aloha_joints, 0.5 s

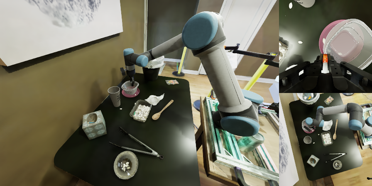R joints -199 -51 80 -120 -93 -60, 712 -120 154, -1 -6 -100, 65 -76 4, 9. Camera 346 569 643, 31 -73 -61, -93 -38 -2
[-3.475, -0.889, 1.404, -2.098, -1.628, -1.039, 0.11]

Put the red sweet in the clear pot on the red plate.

[-3.553, -0.638, 1.168, -2.097, -1.569, -1.082, 0.00]
